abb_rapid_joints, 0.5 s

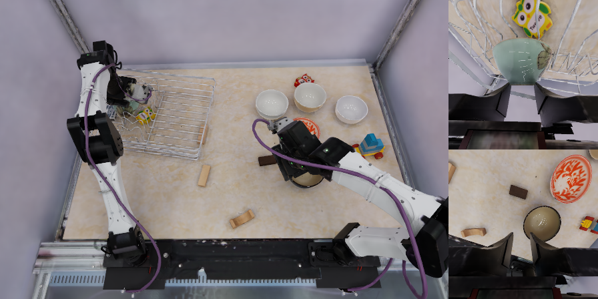R joints 41 69 55 -47 12 10, 225 -152 137, 48 17 -86, 44 -89 7, 39. L joints 10 137 135 -72 1 112, 527 433 114, 26 3 -97, -95 21 -24, 52. Camera -162 16 957, 48 3 -88, 0 -100 -3
T_ROB_R: MoveAbsJ [40.8,69.2,55.3,-46.5,12.1,9.7], vmax, fine, tool0;
T_ROB_R: g_MoveTo 38.6;
T_ROB_L: MoveAbsJ [10.5,136.7,134.9,-72.5,1.1,112.0], vmax, fine, tool0;
T_ROB_L: g_MoveTo 52.0;

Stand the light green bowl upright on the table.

T_ROB_R: MoveAbsJ [37.1,74.7,70.1,-50.9,-2.0,15.4], vmax, fine, tool0;
T_ROB_R: g_MoveTo 39.8;
T_ROB_L: MoveAbsJ [10.9,136.6,139.7,-76.6,1.0,112.4], vmax, fine, tool0;
T_ROB_L: g_MoveTo 11.4;
